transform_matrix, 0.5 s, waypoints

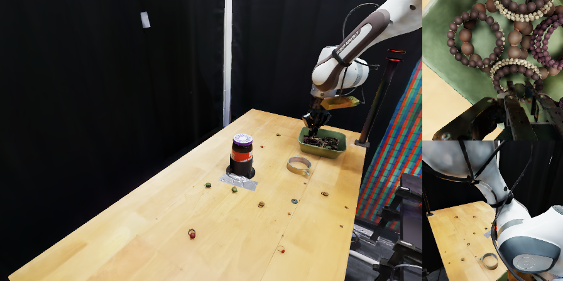R 537 -264 46, 0 0 -100, 57 82 0, 17. Camera 357 658 484, 55 -67 -50, -78 -63 -1
matrix: -0.820 0.573 0.002 0.537 0.573 0.820 -0.004 -0.264 -0.004 -0.002 -1.000 0.046; gripper: 0.017

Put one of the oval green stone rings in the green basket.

matrix: -0.825 0.565 0.005 0.539 0.565 0.825 -0.004 -0.265 -0.006 0.000 -1.000 0.047; gripper: 0.003
